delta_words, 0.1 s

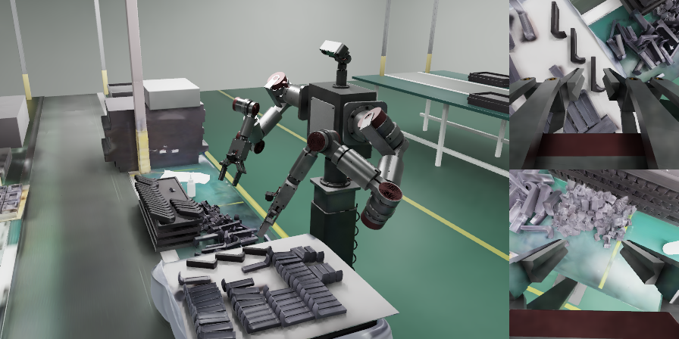R -121 757 1892, -34 88 -32, -69 0 73, 79. L 26 701 1350, -46 88 9, 19 0 98, 31. Camera 888, 0 34 94, 100 0 0

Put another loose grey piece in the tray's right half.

R right 0 open 1 L right 0 open 2
